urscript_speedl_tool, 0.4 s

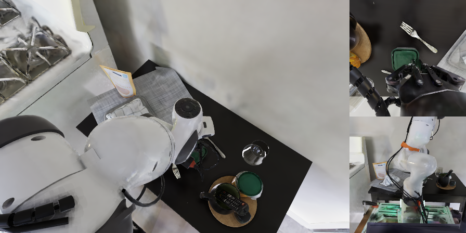R 42 857 306, 3 100 5, -79 0 61, 15. Camera 912, 0 89 46, 100 1 0

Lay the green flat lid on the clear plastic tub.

speedl(in_tool([0.001, 0.001, 0.000, 0.00, 0.00, 0.00]), a=5)
rq_move(255)
